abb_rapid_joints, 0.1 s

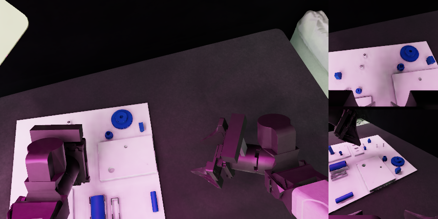R joints -4 79 38 2 -49 -32, 335 -159 108, 56 72 -42, 79 -61 0, 73. L joints -17 97 61 -7 -1 0, 418 122 94, 71 -21 -67, -29 -96 -1, 26. Camera 158 -2 769, 44 -15 -89, -32 -95 1
T_ROB_R: MoveAbsJ [-3.8,78.9,38.3,1.5,-49.0,-31.8], vmax, fine, tool0;
T_ROB_R: g_MoveTo 73.4;
T_ROB_L: MoveAbsJ [-17.4,96.6,61.3,-6.6,-1.0,-0.1], vmax, fine, tool0;
T_ROB_L: g_MoveTo 26.2;

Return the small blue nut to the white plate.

T_ROB_R: g_MoveTo 74.0;
T_ROB_L: MoveAbsJ [-14.7,88.7,55.5,-9.2,-1.0,-0.9], vmax, fine, tool0;
T_ROB_L: g_MoveTo 26.7;
